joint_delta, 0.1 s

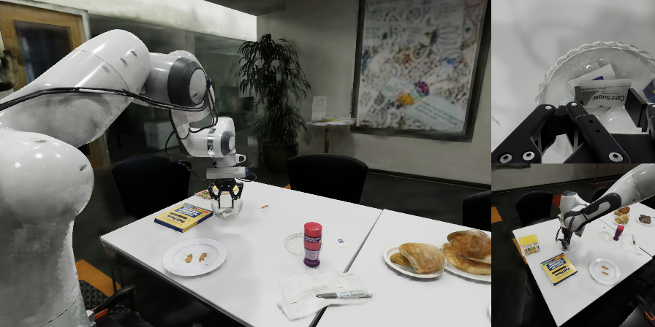R joints 9 56 10 -78 -11 132 -13, 692 203 42, -2 0 -100, -55 83 1, 49. Camera -108 -440 509, 79 54 -28, 56 -83 -3

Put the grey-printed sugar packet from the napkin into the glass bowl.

R504509498508497515503510
